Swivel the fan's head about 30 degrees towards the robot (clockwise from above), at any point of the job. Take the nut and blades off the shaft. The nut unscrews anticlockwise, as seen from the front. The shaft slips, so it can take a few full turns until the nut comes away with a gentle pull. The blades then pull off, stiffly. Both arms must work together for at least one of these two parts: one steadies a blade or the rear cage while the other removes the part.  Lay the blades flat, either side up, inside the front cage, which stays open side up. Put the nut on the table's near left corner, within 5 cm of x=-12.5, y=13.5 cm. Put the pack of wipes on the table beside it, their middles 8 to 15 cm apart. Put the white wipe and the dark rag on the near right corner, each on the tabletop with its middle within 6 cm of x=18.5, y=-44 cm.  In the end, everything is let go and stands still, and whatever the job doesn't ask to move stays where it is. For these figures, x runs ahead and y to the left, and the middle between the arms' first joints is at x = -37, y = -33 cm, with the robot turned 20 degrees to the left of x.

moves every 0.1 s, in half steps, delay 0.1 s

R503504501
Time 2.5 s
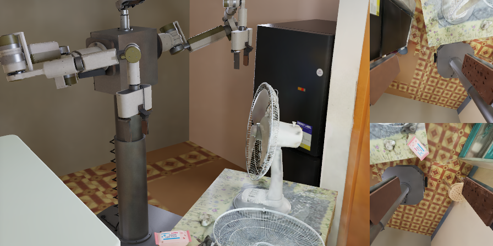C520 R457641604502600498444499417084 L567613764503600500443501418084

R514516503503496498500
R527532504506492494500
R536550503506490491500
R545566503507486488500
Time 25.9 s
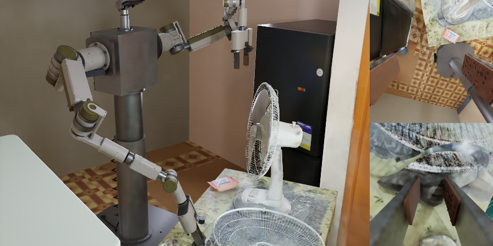C520 R514754608537593498497499400030 L567613764503600500443501418084

R477502516500490500500
R477502516500488500500
R482500509500492500500
R482500509500492500500
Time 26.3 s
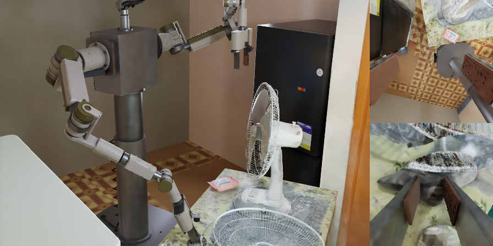C520 R509754611538593501506499400030 L567613764503600500443501418084

R478502514500488500500
R477502516500488500500
R477500516500488500500
R477502516500488500500
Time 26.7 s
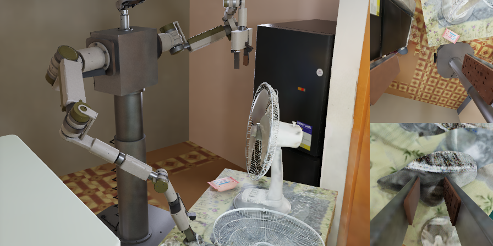C520 R505754614538593504514499401030 L567613764503600500443501418084

R482502509501492502500
R483500511501492502500
R479500516500490500500
R477502516500488500500
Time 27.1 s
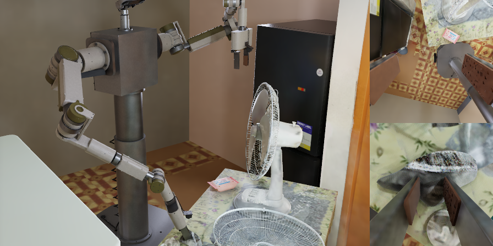C520 R501754618537593507521499402030 L567613764503600500443501418084

R474502515500488500500
R474500515500488500500
R483500511500492500500
R493474504
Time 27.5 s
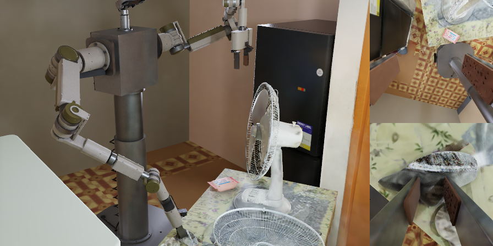C520 R496753621536593510529499404030 L567613764503600500443501418084

R498448501
R502416496500500500540
R502396496500500500540
R504438495499500498532
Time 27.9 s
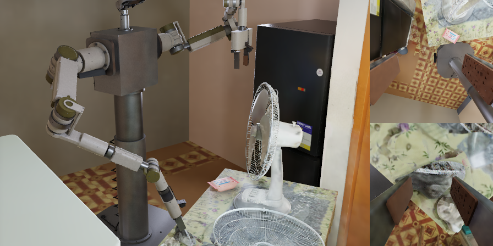C520 R496737621536593510530499404075 L567613764503600500443501418084

R504482495499500498514
hold
hold
hold
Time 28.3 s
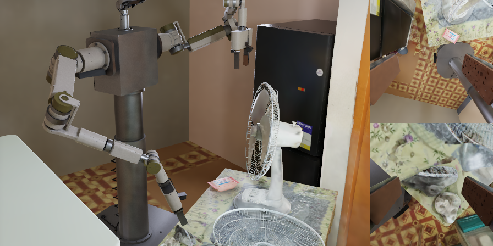C520 R496736621536593510530499405083 L567613764503600500443501418084

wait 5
L502512489499506498500
L505542461496520498500
L505580429492538496500
L498610407488554493500
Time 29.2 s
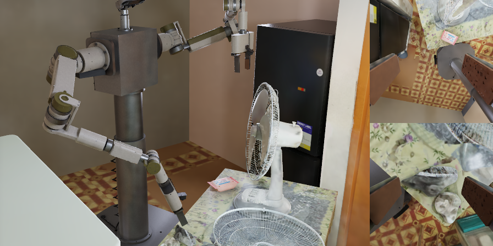C520 R496736621536593510530499404083 L569621756505600495431500428084

L483626396487564492500
L467624397486566490500
L454610406486562493500
L454586427487550494500
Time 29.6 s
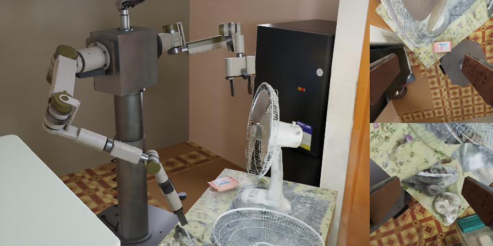C520 R496736621536593510530499404083 L562648731506598479404500473084

L467554457491532497500
L487520487497512499500
hold
hold
